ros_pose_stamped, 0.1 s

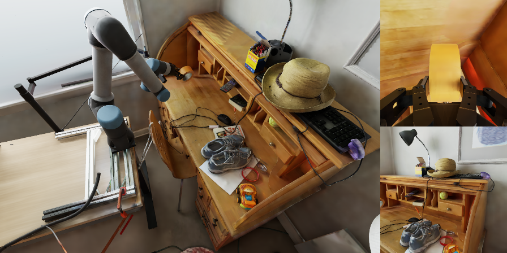R 500 296 352, 73 32 -60, -16 94 30, 45. Camera 113 -748 1139, 25 58 -78, 92 -40 0
pose: {position: {x: 0.5005, y: 0.2958, z: 0.3522}, orientation: {x: -0.011, y: 0.896, z: 0.171, w: 0.410}}
gripper: {position: 0.0450}

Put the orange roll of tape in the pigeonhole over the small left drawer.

pose: {position: {x: 0.5104, y: 0.2943, z: 0.3707}, orientation: {x: 0.105, y: 0.848, z: 0.287, w: 0.432}}
gripper: {position: 0.0046}
